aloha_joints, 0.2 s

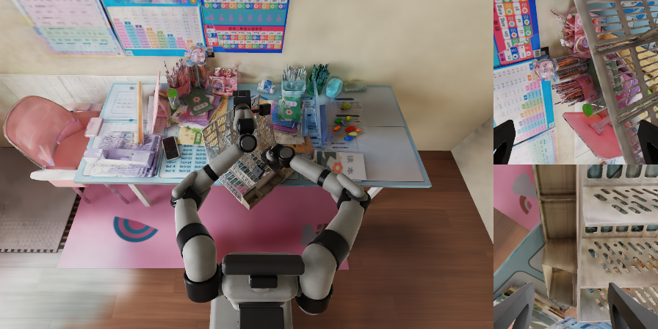R joints -65 33 -67 -91 -29 9 -78, 513 -92 151, 14 -13 -98, 75 67 2, 54. L joints -52 15 -39 -99 -72 53 -72, 662 64 392, 84 12 -52, -53 -1 -85, 90. Camera -115 42 1220, 51 -1 -86, 0 -100 1
[-0.900, 0.256, -0.680, -1.721, -1.248, 0.923, -1.251, 0.99, -1.134, 0.573, -1.173, -1.585, -0.505, 0.151, -1.368, 0.60]

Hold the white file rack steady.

[-0.920, 0.143, -0.655, -1.595, -1.281, 0.956, -1.190, 0.99, -1.135, 0.544, -1.171, -1.536, -0.521, 0.117, -1.364, 0.59]
